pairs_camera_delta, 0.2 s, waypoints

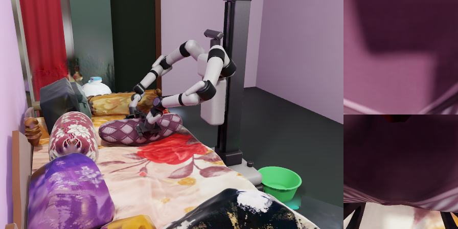R -221 85 2043, 17 99 0, -91 15 -39, 89. L -142 132 1885, -18 75 64, 90 -15 42, 89. Camera 819, 0 -94 -34

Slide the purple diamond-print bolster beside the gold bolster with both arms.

R: position x=+0 y=-6 z=+1 rotation rx=-1.4 ry=-0.7 rz=-0.9 | L: position x=-8 y=-6 z=+15 rotation rx=+0.6 ry=-0.2 rz=+0.0 grip=+1
